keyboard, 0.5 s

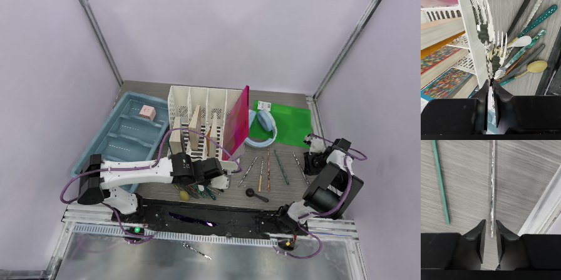R 459 925 394, -12 91 39, 97 3 23, 17. L -40 816 341, 24 88 42, -14 46 -88, 6. Camera 978, 1 86 51, 100 -2 0

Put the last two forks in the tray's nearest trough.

R> r1 L> a57 r6 w12 k1 e2 j6 x6
